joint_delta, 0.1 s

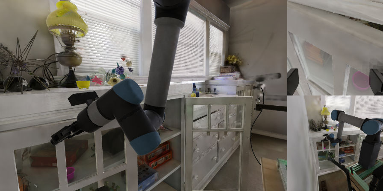R joints -162 -14 93 -227 -90 0, 673 357 241, 81 25 -53, 30 -95 0, 85. Camera 193 554 421, 61 -79 -11, -79 -61 -2

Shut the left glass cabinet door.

R476514489479551470501
